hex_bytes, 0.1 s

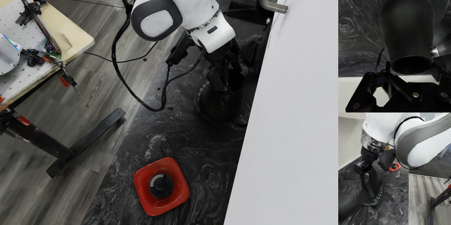R 176 507 349, 52 82 -25, 43 0 90, 80. Camera 714, -1 90 45, 100 1 0

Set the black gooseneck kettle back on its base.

7F08548187FB7F67FD8AF
